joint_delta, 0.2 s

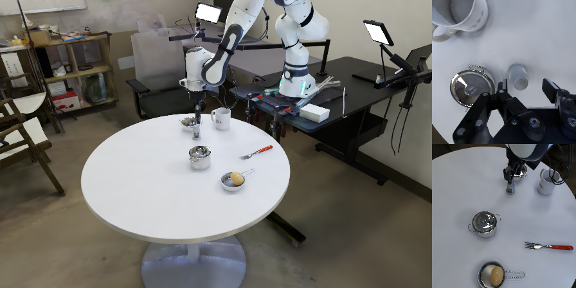R joints 20 40 -28 -123 41 153 -7, 530 -110 104, -2 1 -100, 55 84 0, 60. Camera 1220 1002 799, -49 -69 -54, -81 58 0

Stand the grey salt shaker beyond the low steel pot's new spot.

R454572547549536537473499
